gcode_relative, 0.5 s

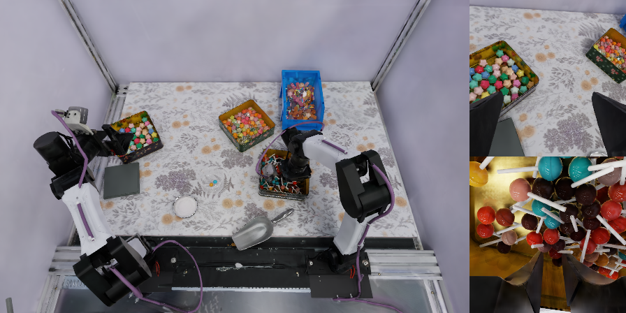R 295 -210 19, -3 8 -100, 97 24 -1, 21. L 318 377 269, 93 -29 -21, -23 -94 26, 98. Camera -157 3 960, 50 2 -87, 1 -100 -2

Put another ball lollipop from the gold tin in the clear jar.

T1 G91 G1 X0.7 Y0.2 Z-0.2 A0.0 B0.2 C-0.2 S14.0
